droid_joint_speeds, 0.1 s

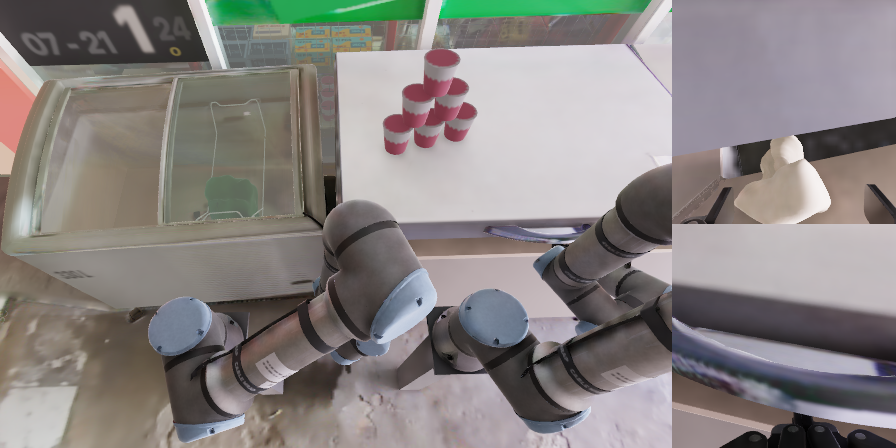R joints -151 -108 -152 8 137 -67, 224 -579 43, 74 18 -65, 23 -97 0, 1. L joints -158 -149 -129 63 137 -27, 257 -151 -19, 89 -24 -39, -26 -97 0, 87. Camera -180 -9 938, 48 1 -88, -2 -100 -2

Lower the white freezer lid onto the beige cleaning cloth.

[0.00, 0.00, 0.00, 0.00, 0.00, 0.00, 1.00, -0.05, 0.01, -0.02, -0.02, 0.04, -0.04, 0.00]
